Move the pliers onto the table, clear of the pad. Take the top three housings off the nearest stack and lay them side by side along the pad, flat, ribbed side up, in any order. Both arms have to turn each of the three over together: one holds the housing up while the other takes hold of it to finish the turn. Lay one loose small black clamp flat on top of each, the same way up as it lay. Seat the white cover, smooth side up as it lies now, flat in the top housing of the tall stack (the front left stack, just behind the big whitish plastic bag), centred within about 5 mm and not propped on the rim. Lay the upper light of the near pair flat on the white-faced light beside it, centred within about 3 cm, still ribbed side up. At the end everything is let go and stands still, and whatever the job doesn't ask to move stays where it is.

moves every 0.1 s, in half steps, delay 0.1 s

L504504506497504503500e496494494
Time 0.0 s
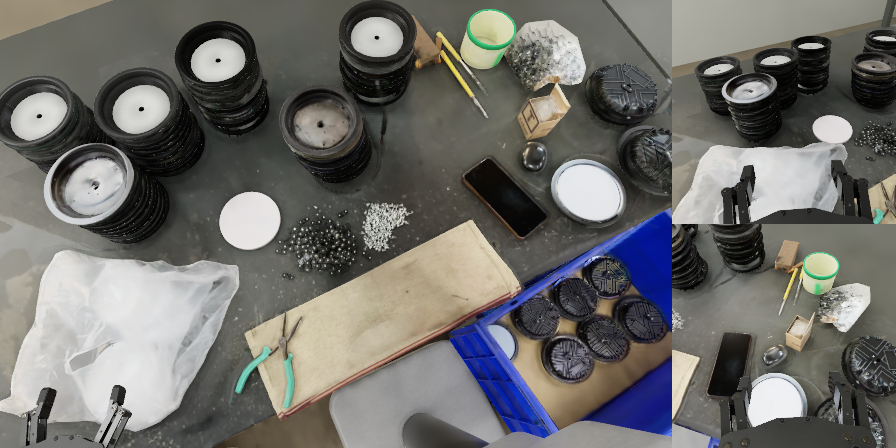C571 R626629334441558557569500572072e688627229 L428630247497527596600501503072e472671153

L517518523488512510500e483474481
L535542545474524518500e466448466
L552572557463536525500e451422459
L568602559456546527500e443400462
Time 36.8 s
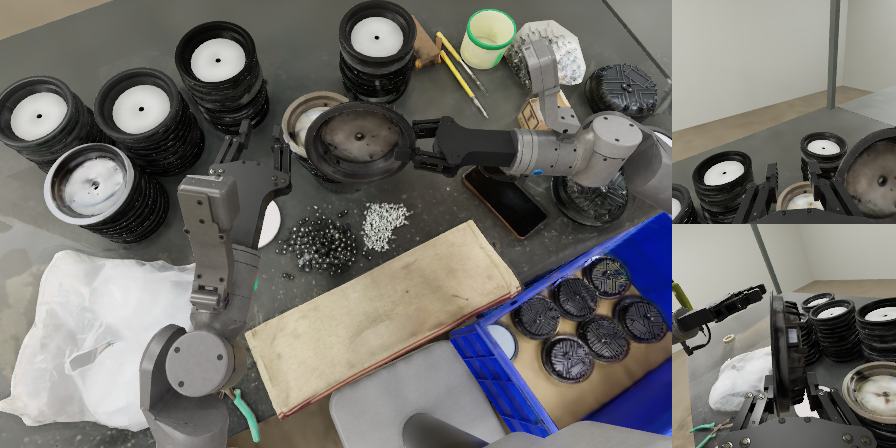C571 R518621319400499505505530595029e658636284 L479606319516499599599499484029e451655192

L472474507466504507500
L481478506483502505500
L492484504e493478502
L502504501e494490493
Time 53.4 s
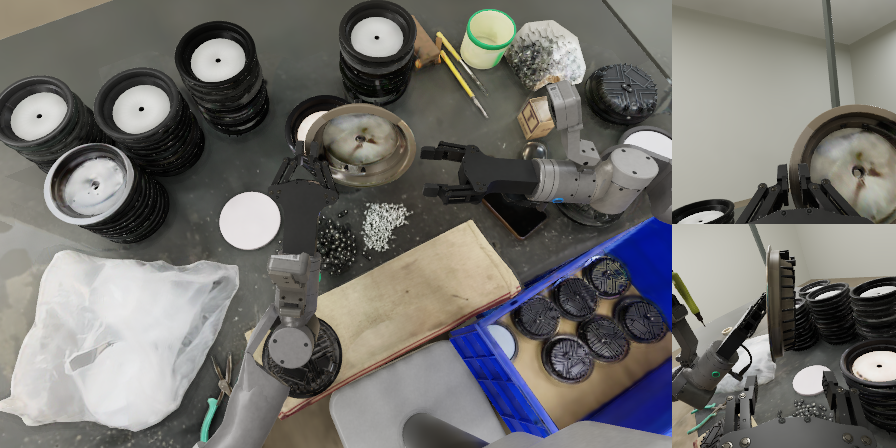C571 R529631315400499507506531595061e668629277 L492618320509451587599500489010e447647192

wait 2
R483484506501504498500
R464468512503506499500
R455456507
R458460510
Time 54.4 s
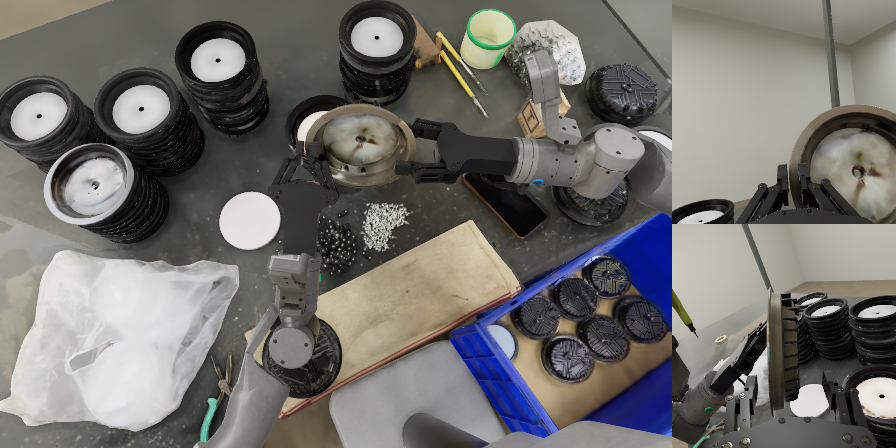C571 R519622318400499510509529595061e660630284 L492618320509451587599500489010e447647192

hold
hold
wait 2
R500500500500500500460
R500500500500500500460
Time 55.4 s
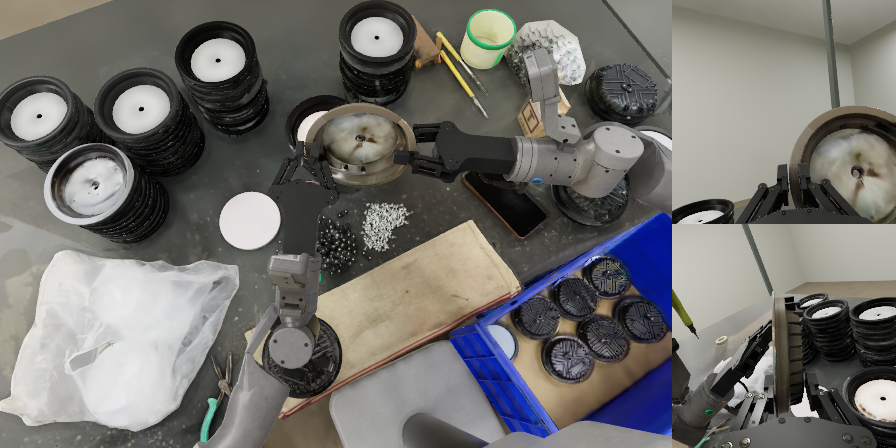C571 R518622318400499510509529595029e660630284 L492618320509451587599500489011e447647192

R500500500500500500472
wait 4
L500498500503500499520
L500498500503500499520
L499502502500500500516
hold
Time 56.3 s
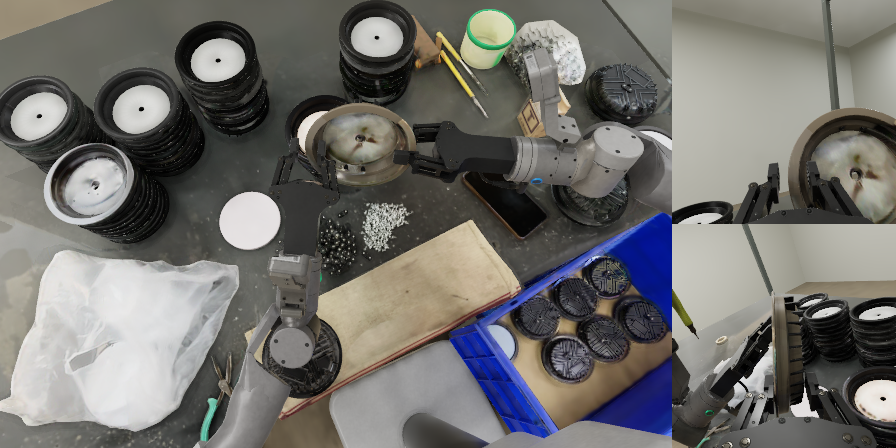C571 R518622318400499510509529595029e660630284 L492618320509450586599500489028e447647192

hold
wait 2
L497480478
L496460454
L479456471484502503500
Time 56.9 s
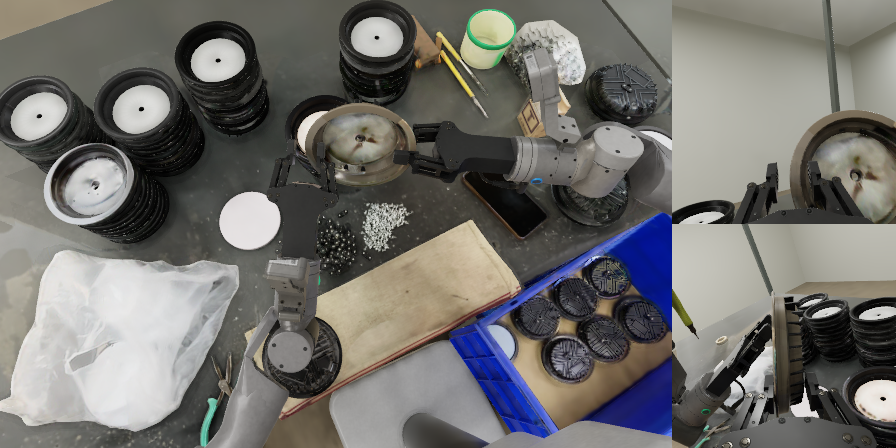C571 R518622318400499510509529595029e660630284 L491616317509450586599500489029e446645190

L463464501469502504500
L457454508469502508500
L459454506468502507500
L464460504468502507500
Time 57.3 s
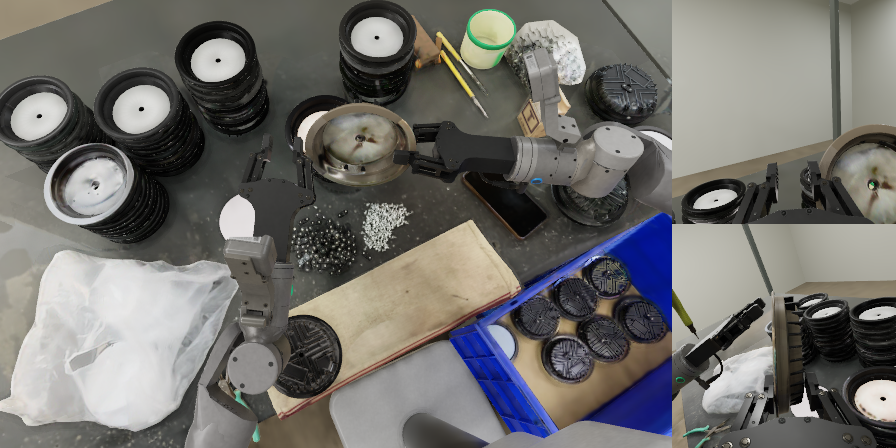C571 R518622318400499510509529595029e660630284 L484611317512473595599498488029e442635181

L475464504469504508500
L473468505469504508500
L471468504468504507500
L470468506468504507500
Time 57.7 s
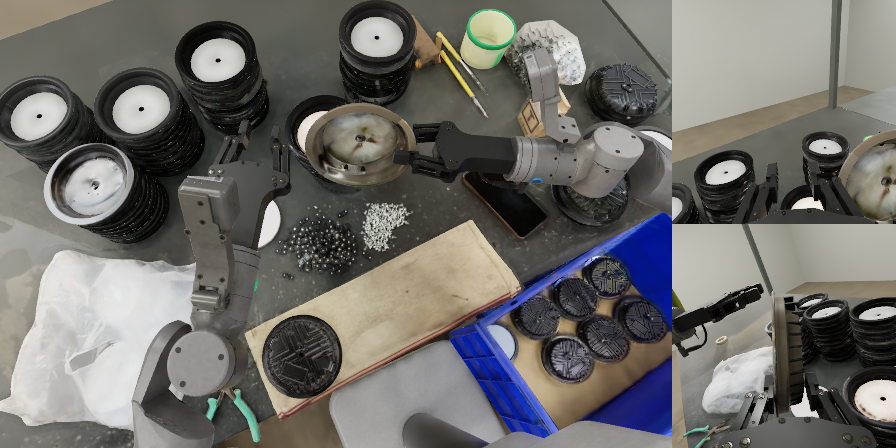C571 R518622318400499510509529595029e660630284 L479607319516500599599499484029e441627181

L476466508468504507500
L485474505484502503500
L497478503
hold
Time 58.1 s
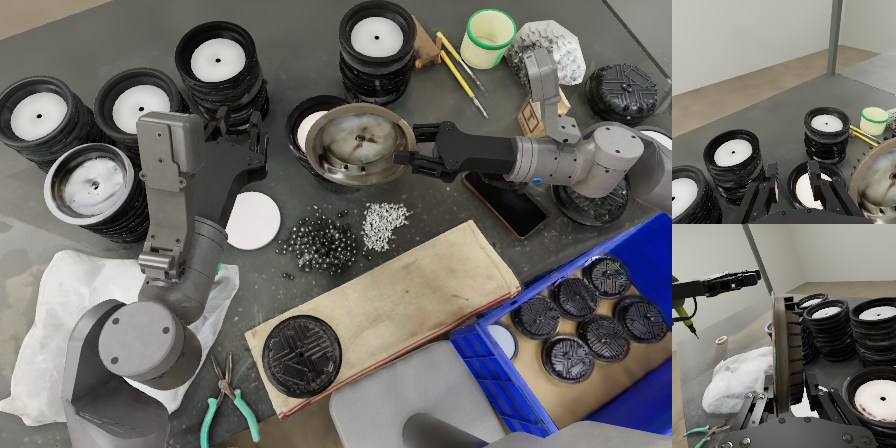C571 R518622318400499510509529595029e660630284 L474603320518518597598500482029e441623186

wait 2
R500500500543500494490
R500500500584500490490
R500498500595500492490
R502500501595500492490
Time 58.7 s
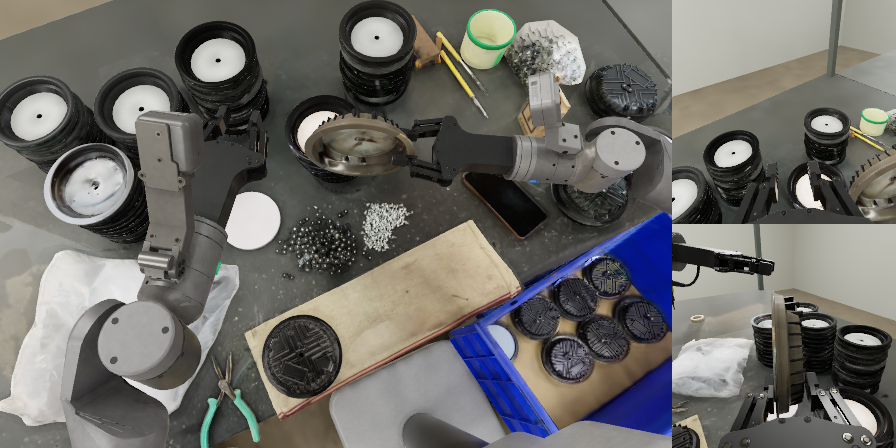C571 R518622318400500510510488599029e660629284 L474603320518517597598500482029e441623186

R502500501595500490490
R502498501597500491490
R502498501596500493490
R502500501595502492490
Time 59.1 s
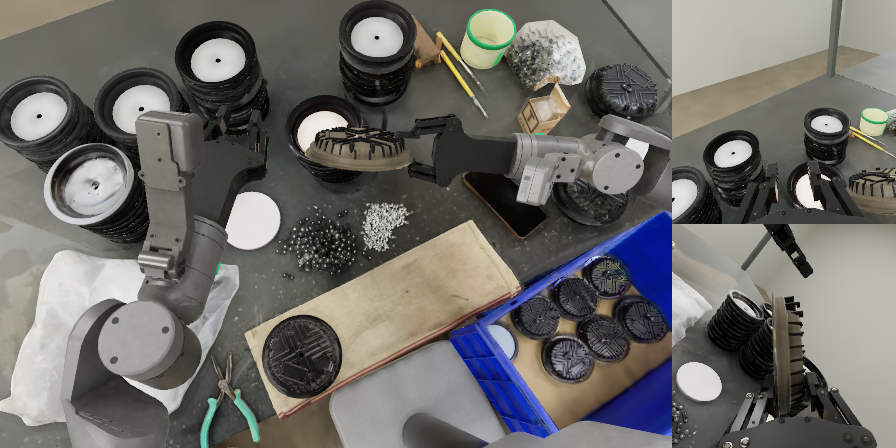C571 R518622318400500509506423564029e660627285 L475603320518517597598500482029e441623186

R502500501595502490490
R501496498595500490490
R499496497551498495490
R501498498509498499490
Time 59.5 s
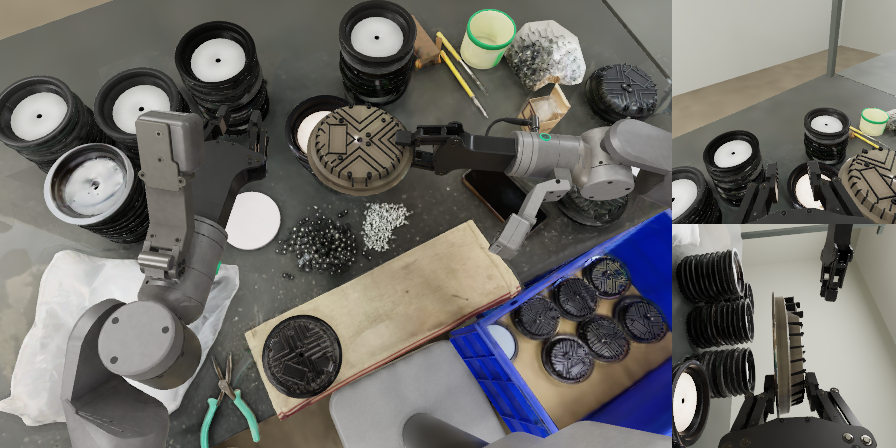C571 R518622319401500510500400502029e660625285 L475603320518517597598500482029e441623186

hold
hold
hold
R496534477503494492490e500502500
R490618417505474474490e497504503
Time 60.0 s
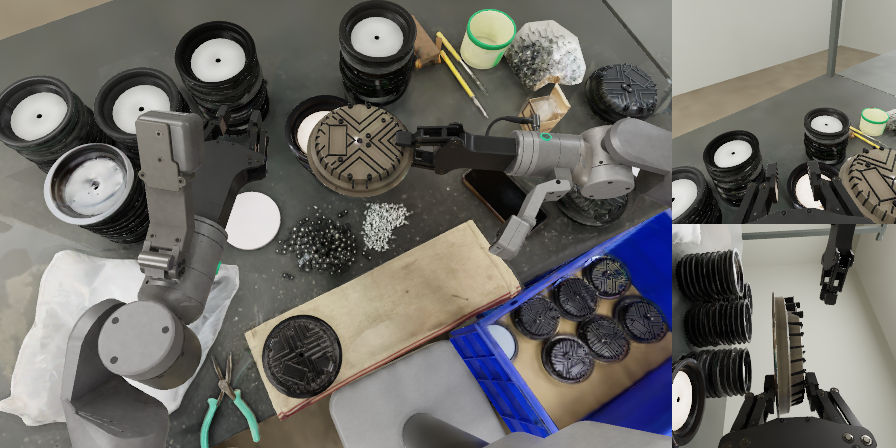C571 R518623318400501509499400500029e660625285 L475603320518517597598500482029e441623186

R500708349505452453490e492508504
R529748310504442442490e492510505
R553720319502444448490e492510505
R550644374500460466490e492508504
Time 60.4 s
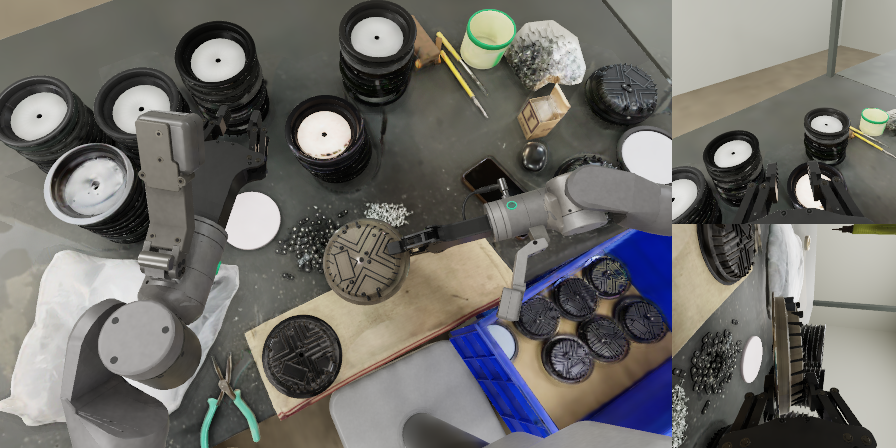C571 R522663288409533477469406488029e659626285 L475603320518517597598500482029e441623186

R524558445498484487490e497504501
R505512485
R500502494
R499504496
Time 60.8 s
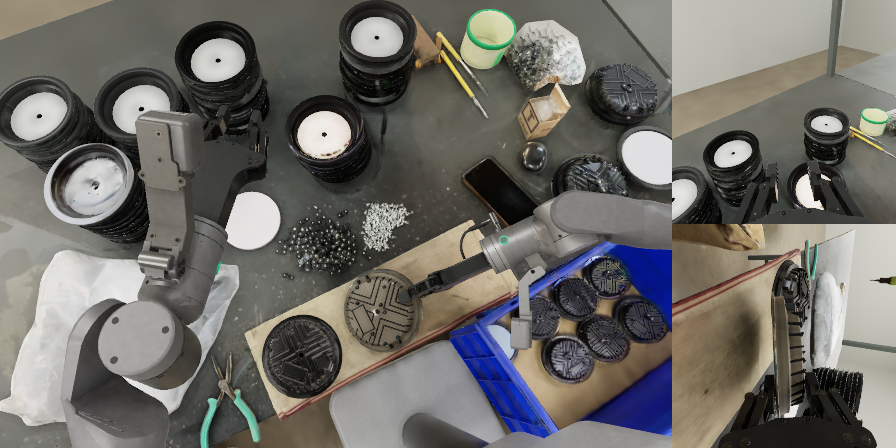C571 R526675277416543467461410484029e658627286 L475603320518517597598500482029e441623186

R499504496
R501504496
R501502496
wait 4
L499506504e501500504
L498520523494502498500e501500520
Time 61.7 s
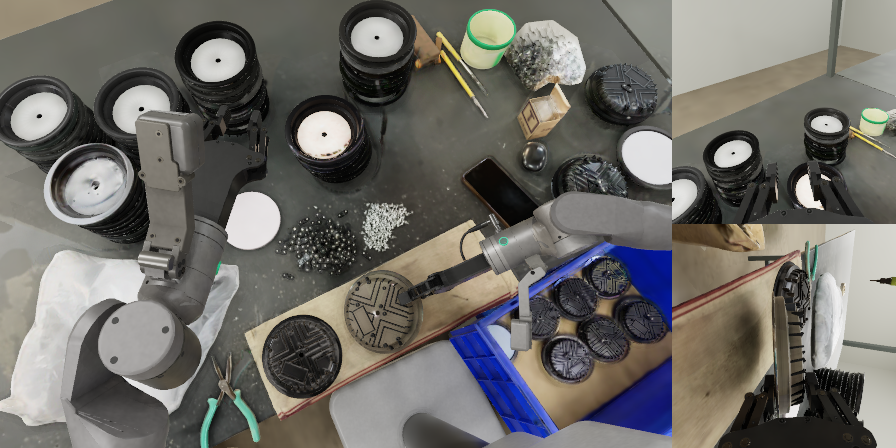C571 R526675277416543467461409484029e658627286 L475603320518517597598500482029e441623187

L498544546488504498500e504500542
L499564566482506496500e507500558
L502586577478506496500e512500572
L505602585475506499500e519498582
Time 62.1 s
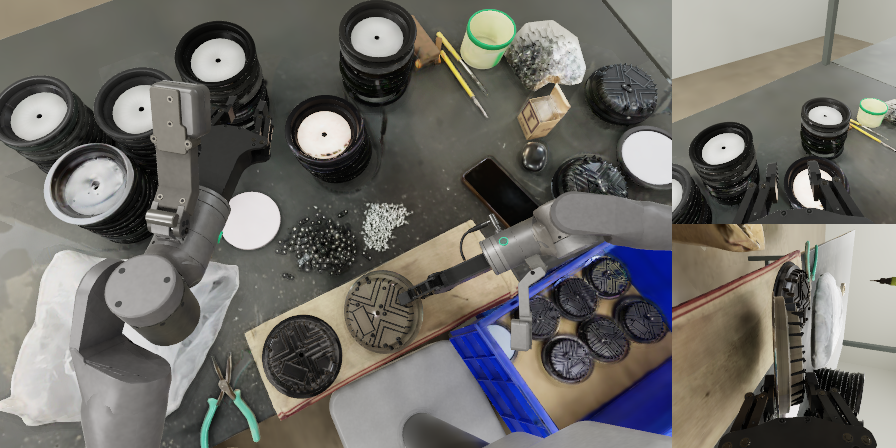C571 R526675277416543467461409484029e658627286 L475613330522525594598496479029e442623196

L513618586470508502500e525494588
L517624581468508505500e533490591
L516622572469506508500e540486589
L512616562470504512500e544484582
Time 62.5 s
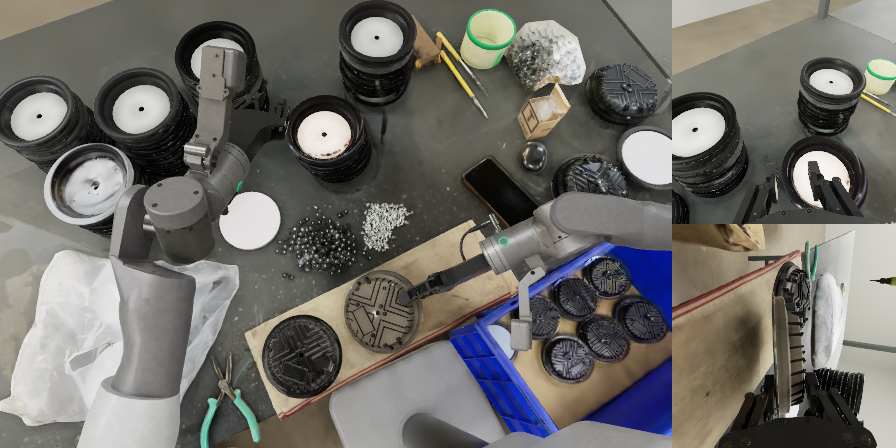C571 R526675277416543467461409484029e658627286 L478637347526545585596493474029e448622213

L507604550471504515500e547484575
L503586537476502514500e545484563
L499566527483500513500e539486550
L496546518487500512500e529490536
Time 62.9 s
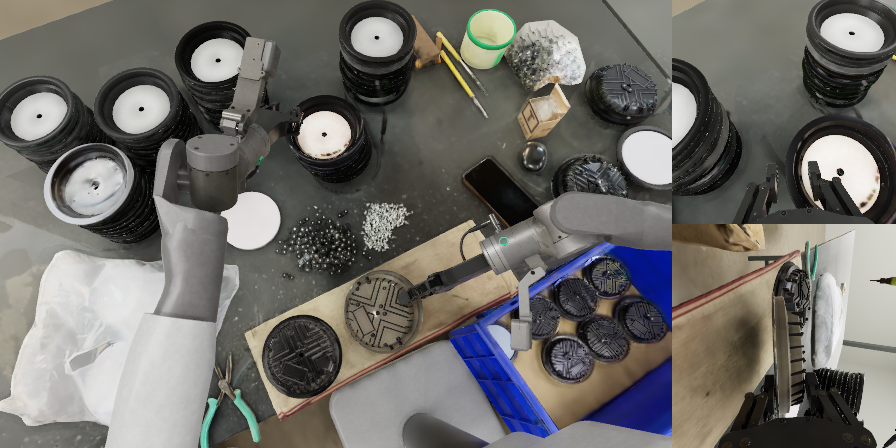C571 R526675277416543467461409484029e658627286 L480657357524562575596497472029e457619228

L494526511491500507500e520494522
L496508505e509496510
hold
hold
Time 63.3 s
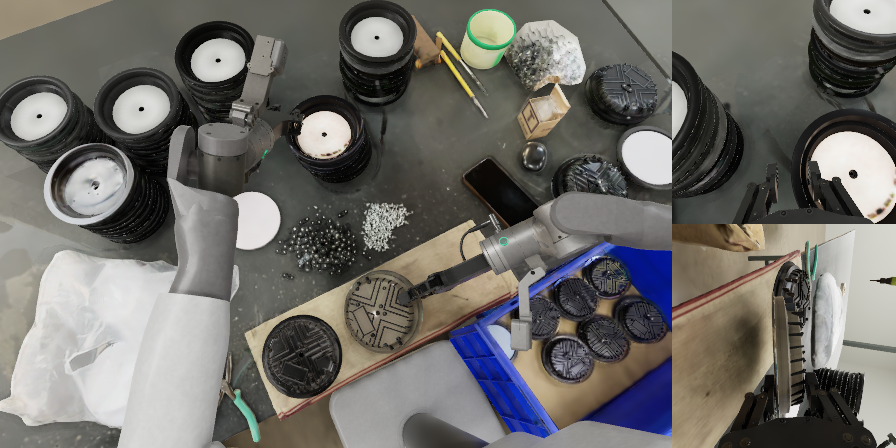C571 R526675277416543467461409484029e658627286 L479661359521567571596500472029e460618232

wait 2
R500504500 L503504499
R500506500 L503508499
R498506499 L504510499
R497506501 L504510499
R497506501 L504508499
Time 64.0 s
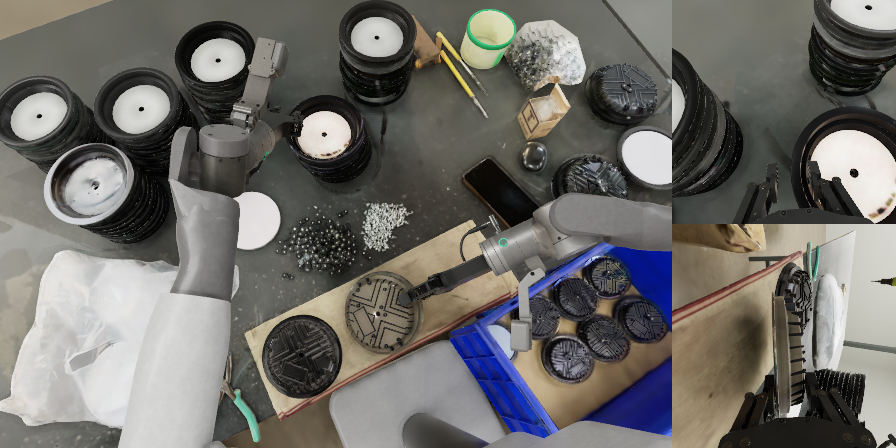C571 R527676277416543466460410484029e658627286 L480662359521567571596500472029e460618232

R497508501 L503508499
R497506501 L502506501
R499504502 L500506500
R497506501 L498508499
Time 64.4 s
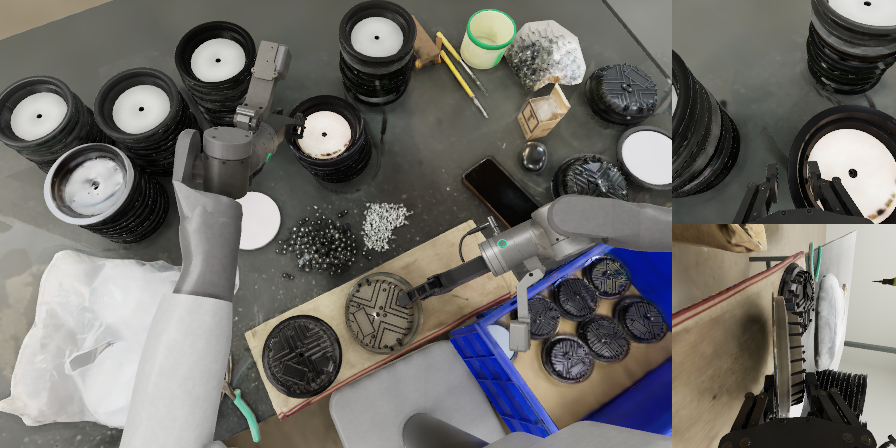C571 R527677277416543466460410484029e658628286 L480664358521567571596500472029e460619232

R497508501 L500508500
R497506501 L498510499
R497506501 L498510499
R497506501 L498510499
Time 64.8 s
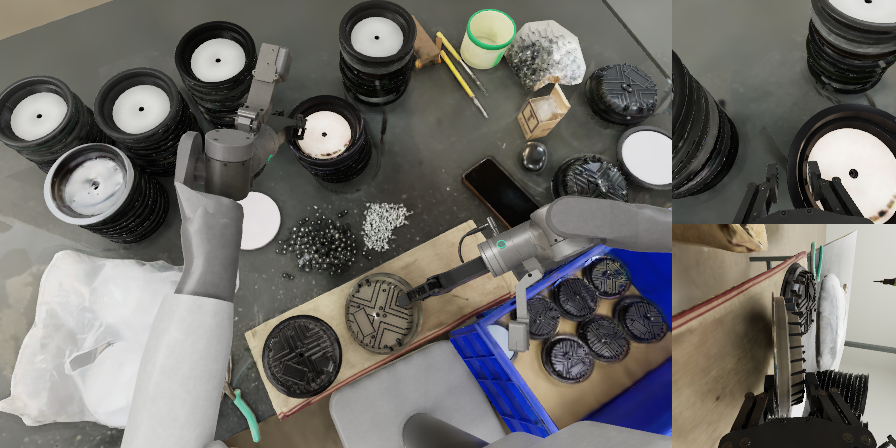C571 R527679277416543466460410484029e658628286 L481665359521567571596499472029e460619232

R499504502 L496504499
R499504502 L496502499
R499504502
R499504502
R499504502
hold
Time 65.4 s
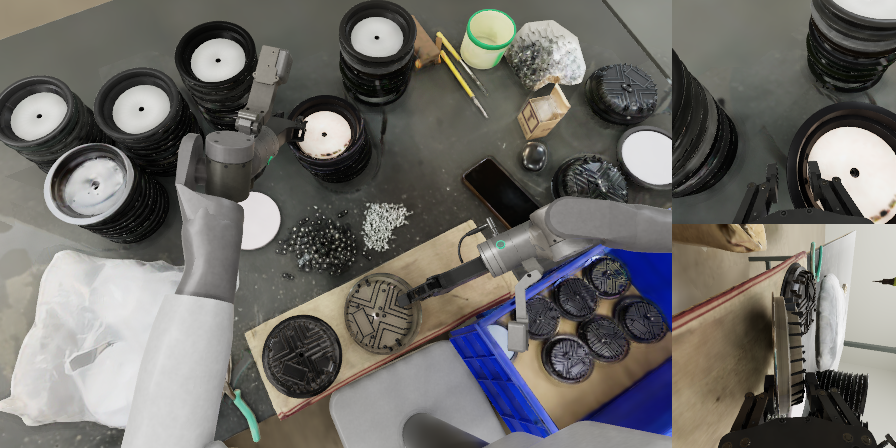C571 R526679277416542466461409484029e658628286 L480666358521567571596499472029e460620232

hold
hold
R503508503500500500534 L500500500500500500471
R505512504500500500534 L500500500500500500471
R514512503498500499529 L500500500500500500483
